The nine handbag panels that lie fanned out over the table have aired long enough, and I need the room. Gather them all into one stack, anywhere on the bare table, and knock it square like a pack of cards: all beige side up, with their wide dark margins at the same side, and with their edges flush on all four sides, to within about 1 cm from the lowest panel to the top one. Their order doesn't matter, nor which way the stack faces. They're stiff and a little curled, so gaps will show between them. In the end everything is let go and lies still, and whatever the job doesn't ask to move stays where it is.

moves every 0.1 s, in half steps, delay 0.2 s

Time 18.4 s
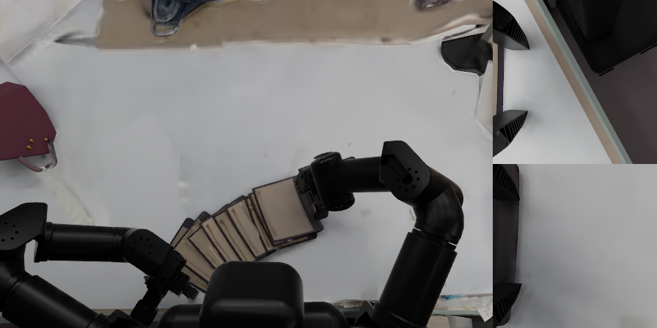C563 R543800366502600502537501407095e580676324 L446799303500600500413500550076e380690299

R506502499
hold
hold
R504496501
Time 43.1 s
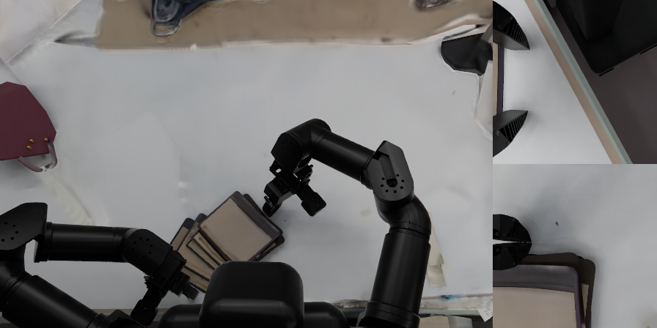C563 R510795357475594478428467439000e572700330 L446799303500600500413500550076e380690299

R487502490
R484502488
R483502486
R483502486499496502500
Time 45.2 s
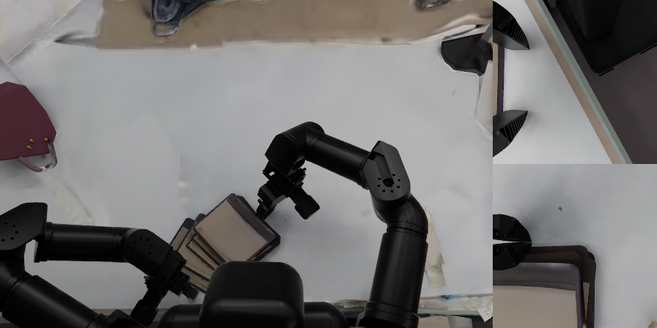C563 R505795355475595479429467438000e570700331 L446799303500600500413500550076e380690299

R487502490
R489502489
R490502490
R492502491
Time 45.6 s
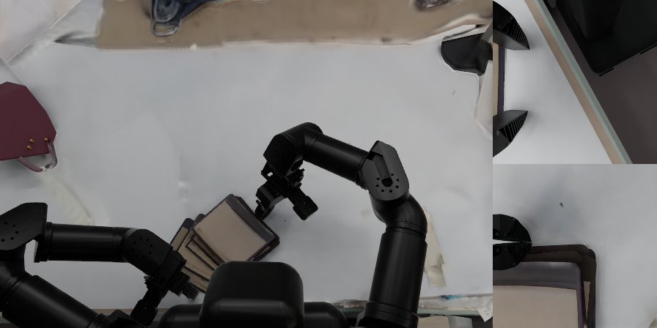C563 R504795355475595479429468437000e569700331 L446799303500600500413500550076e380690299

R493502492
R493502492
R493502492
R493502492
R493502492
R493502492
R493502492
R493502492
R493502492
R493502492
R493502492
R490502490497498500500
R489502489
R489502489
R489500489
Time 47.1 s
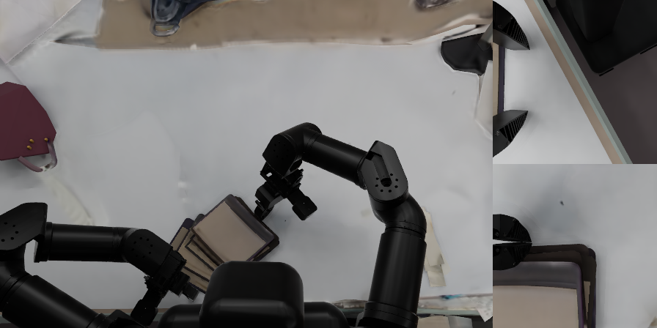C563 R504795354475595479429468437000e569700331 L446799303500600500413500550076e380690299

R487500487
R487502487
R485502486
R483500486
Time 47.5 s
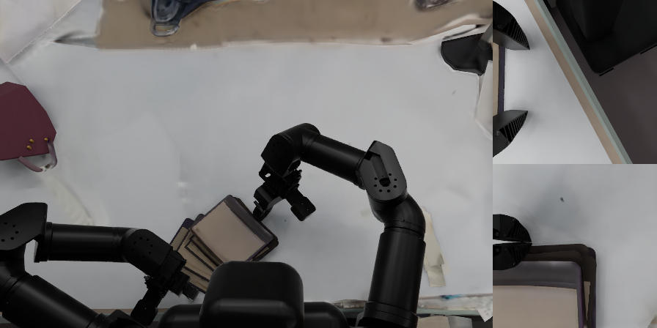C563 R503795354476595479429468437000e568700331 L446799303500600500413500550076e380690299

R485500486496496502500
R489502489
R492502491
R492500491
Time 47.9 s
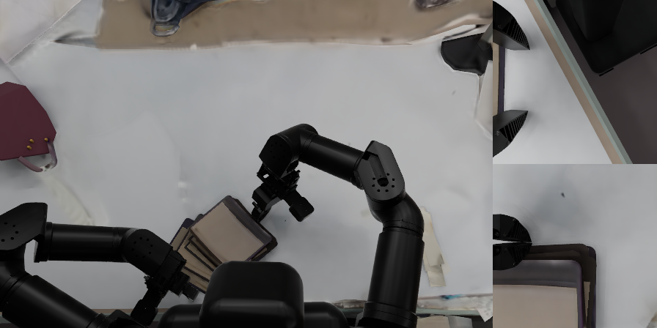C563 R502795353476595478430467437000e568700331 L446799303500600500413500550076e380690299

R492500491
R492500491
R492500491
R492500491
R492502491
R492502491
R492500491
R492500491
R492500491
R492500491
R489502489
R484502488
R481502485
R481502485
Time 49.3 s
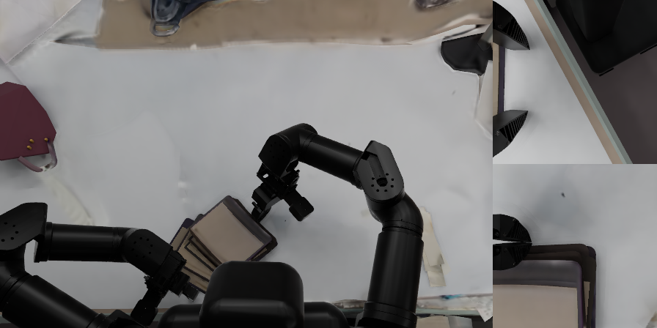C563 R502795353476595478430468437000e567700331 L446799303500600500413500550076e380690299

R481502485
R481502485
R480502484
R482502484
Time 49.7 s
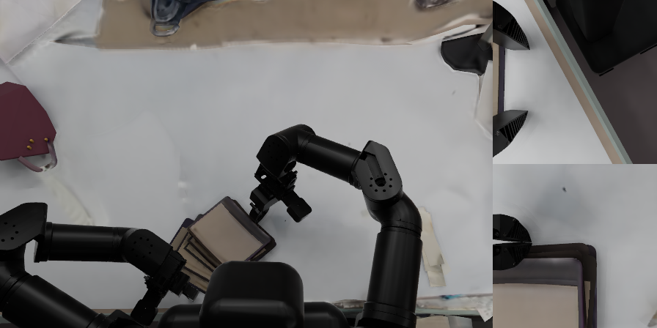C563 R500795352476595478430468437000e566700331 L446799303500600500413500550076e380690299

R481502482
R481502482
R480502484
R480502484498496503500
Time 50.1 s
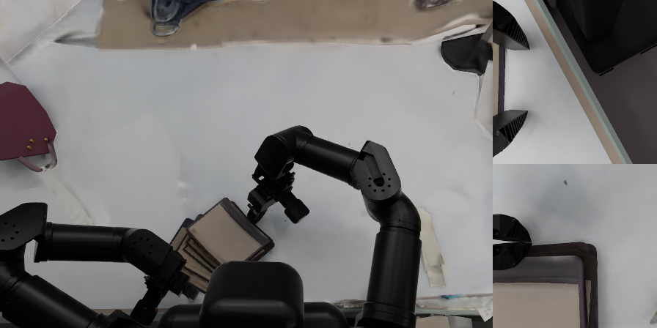C563 R499795351476595478430468437000e566700331 L446799303500600500413500550076e380690299

R482502484
R500500500500500500500
R500500500
R511500506
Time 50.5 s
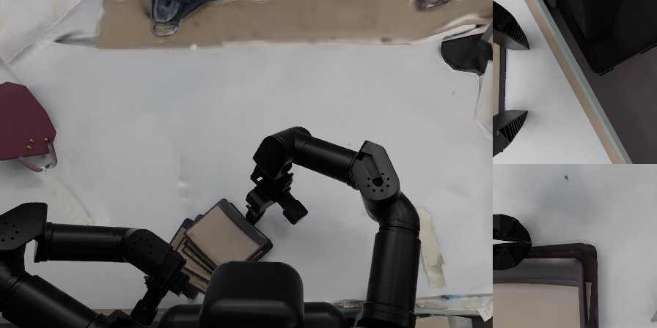C563 R498795351476595478430468436000e565700332 L446799303500600500413500550076e380690299

R509500505
R508500503
R505500504
R505500504
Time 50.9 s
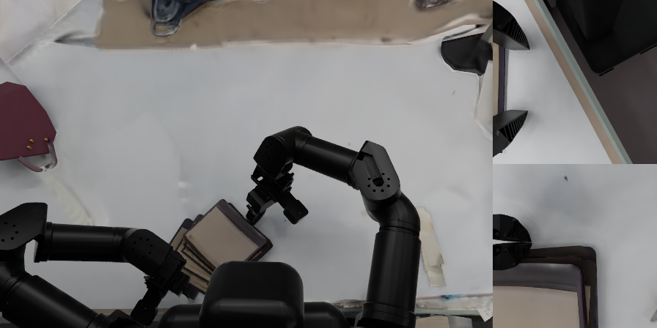C563 R498795351476594478430467437000e566701331 L446799303500600500413500550076e380690299

R506500502
R503500502
hold
hold
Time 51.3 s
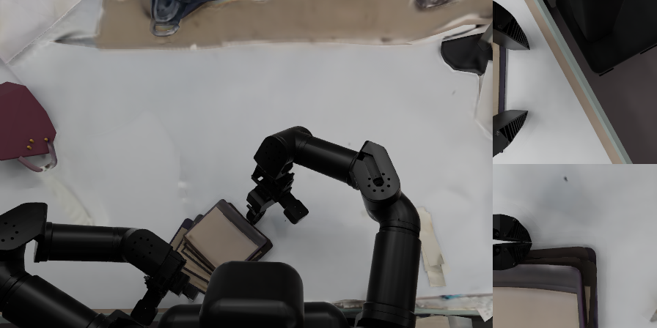C563 R499795351476594478430467437000e566701331 L446799303500600500413500550076e380690299

hold
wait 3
R505498497498496503500
R509498495495492506500
R510498490491492508500
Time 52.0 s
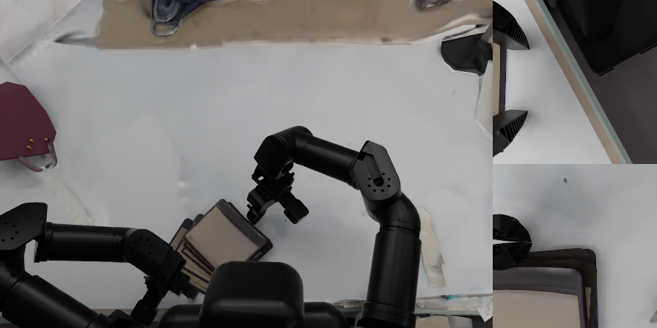C563 R499795351476594477431467436000e566701331 L446799303500600500413500550076e380690299

R505498484490492510500
R502498484493494509500
R501498483492494507500
R494498485495496503500
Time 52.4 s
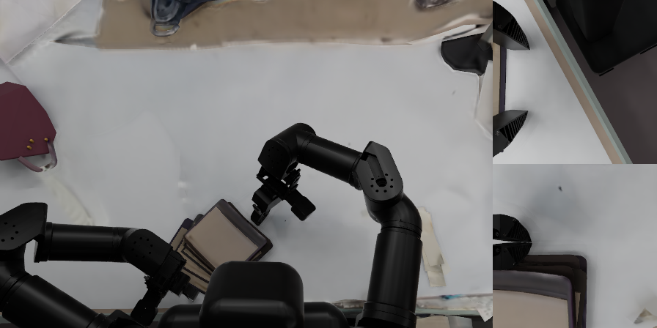C563 R502795350472592472437460434000e567701331 L446799303500600500413500550076e380690299

R486500492
R485498493
R485498493
R485498493
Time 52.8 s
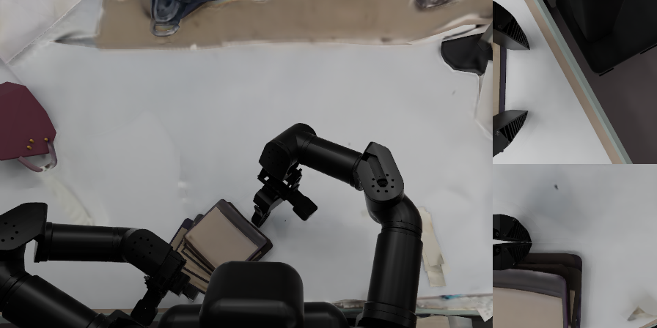C563 R501795349472591470438459433000e567702331 L446799303500600500413500550076e380690299

R483498492498498503500
R483498492
R483498492
R485500490
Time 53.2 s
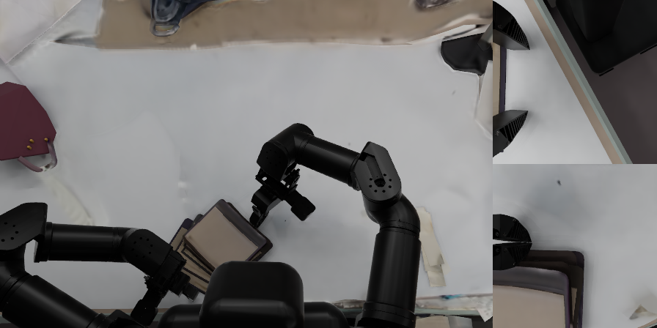C563 R500795348472591469438459433000e566702331 L446799303500600500413500550076e380690299

R483498489499498502500
R480498490e489492501
R480498490
R486498492
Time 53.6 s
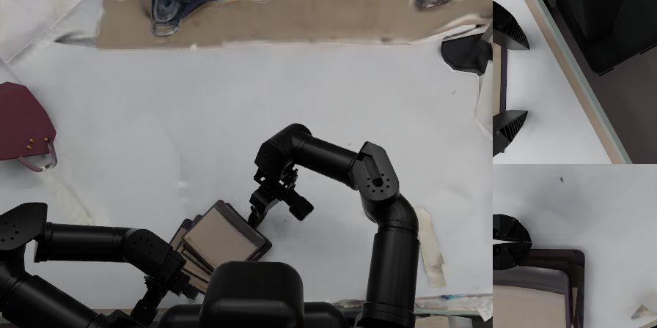C563 R498795348473591469439459432000e565702332 L446799303500600500413500550076e380690299

R485498490498498503500
R482498491
R482498491
R482498491
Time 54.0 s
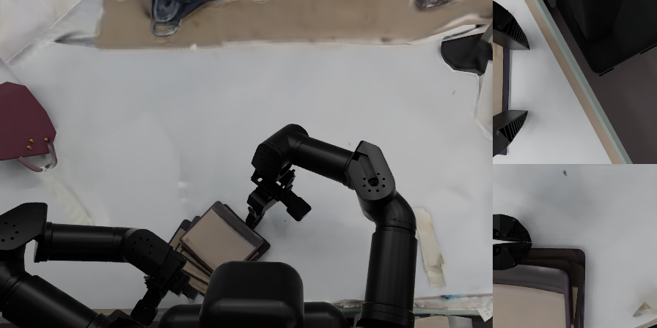C563 R497795348473591469439459432000e563701332 L446799303500600500413500550076e380690299

R482498491498498503500
R483498489
R483498489
R483498489
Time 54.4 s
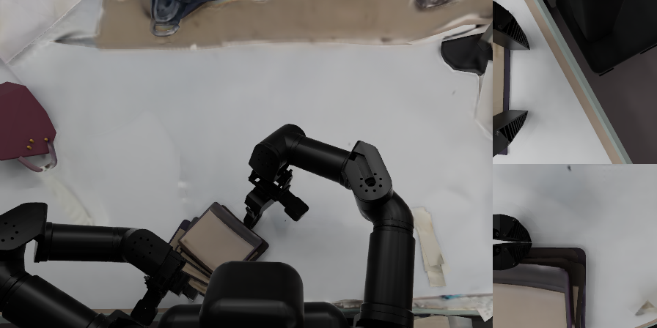C563 R496796348473591469440459431000e562701332 L446799303500600500413500550076e380690299

R480498490498498503500
R480498490
R480498490
R481498488498498503500
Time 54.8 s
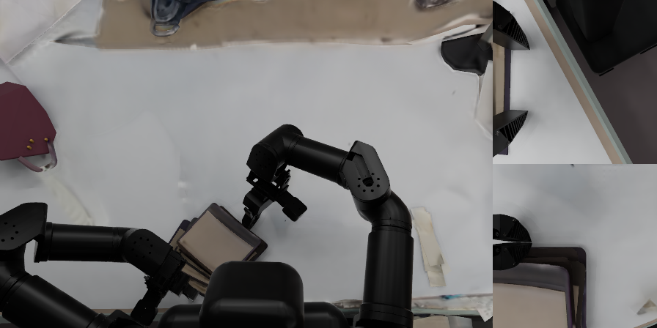C563 R494796347473591469440459431000e561701332 L446799303500600500413500550076e380690299

R481498488
R481498488
R480498490498498503500
R480498490
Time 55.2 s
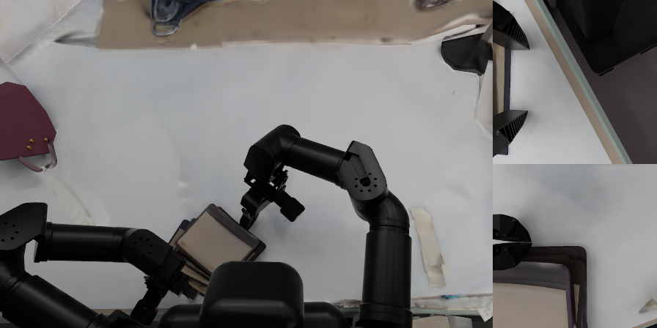C563 R493796347474591469441459431000e559701332 L446799303500600500413500550076e380690299

R481498488
R481498488498498503500
R481498488
R480498490
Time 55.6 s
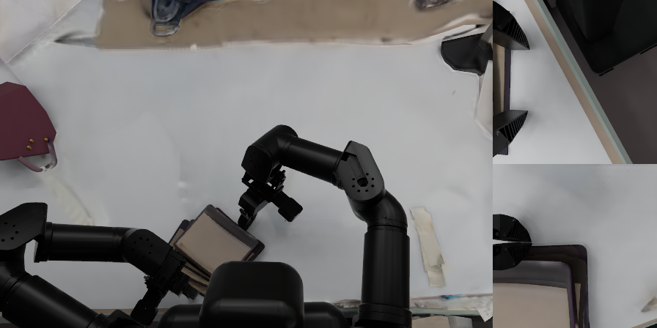C563 R492796347474591469441459430000e558701332 L446799303500600500413500550076e380690299

R480498490
R480498487498498503500
R480498487
R484498488
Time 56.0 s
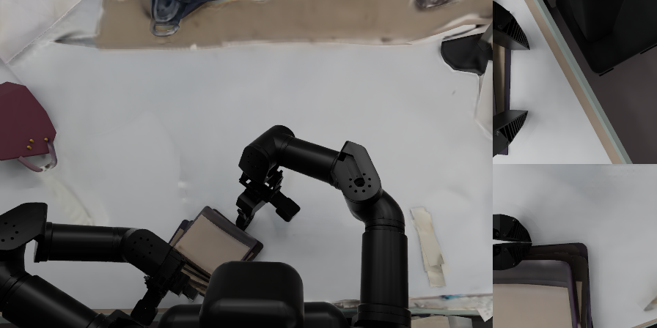C563 R490796346474591469442459430000e557701332 L446799303500600500413500550076e380690299

R487498490
R487498490
R489498489
R489498489
R492500491
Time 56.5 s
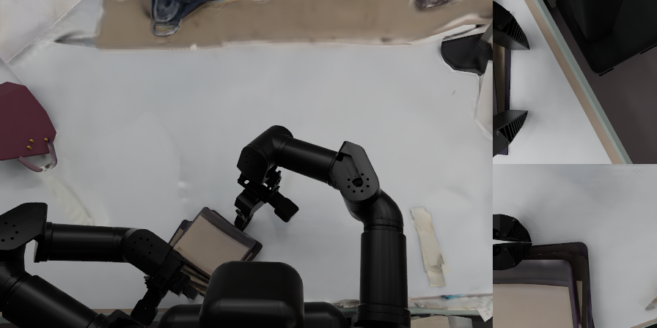C563 R489795346474591469442459429000e556701332 L446799303500600500413500550076e380690299

R494500495
R495498496
hold
hold
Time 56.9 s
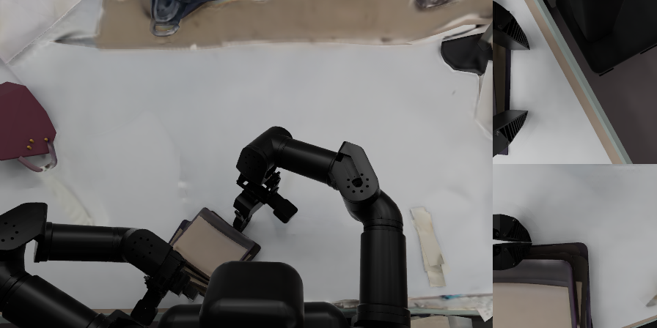C563 R488796345473591468443458430000e556702332 L446799303500600500413500550076e380690299

hold
R497500498
R494500498500498500500
R492500497
R491500498
R491500498
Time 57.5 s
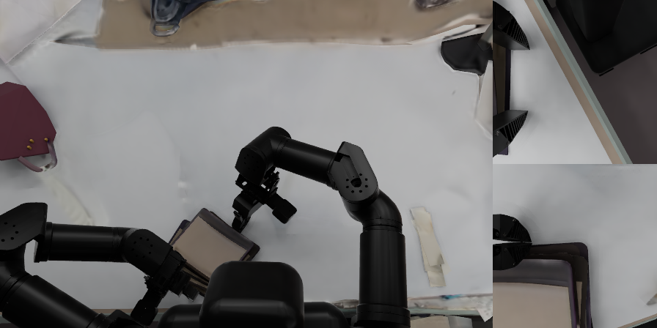C563 R487795344473591467443458429000e555702332 L446799303500600500413500550076e380690299

R491500498
R491500498500498500500
R490502497
R491502495
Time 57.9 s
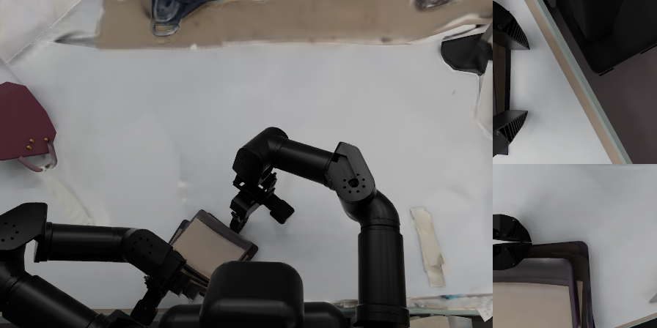C563 R486795344474591467444458429000e554702332 L446799303500600500413500550076e380690299

R492500497
R491500495499498502500
R488500496
R488502496
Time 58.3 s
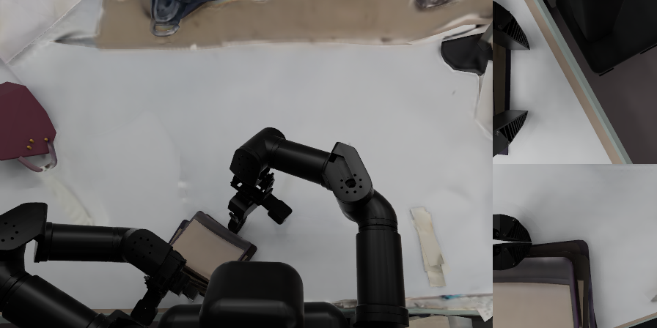C563 R484795344474591467444458428000e552702332 L446799303500600500413500550076e380690299

R489502494
R489502494
R488502493
R485500493499498502500
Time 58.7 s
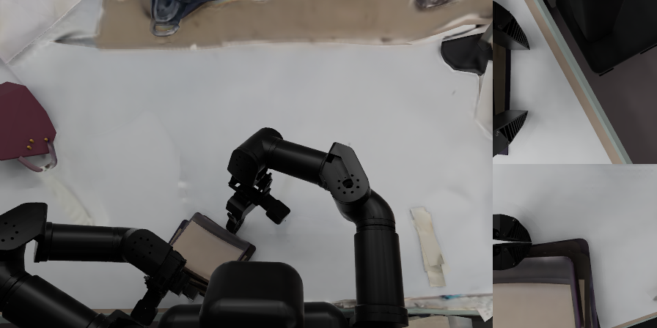C563 R483795343474591467444458428000e551702332 L446799303500600500413500550076e380690299

R483500492
R482500491
R482500491
R485500490496498502500
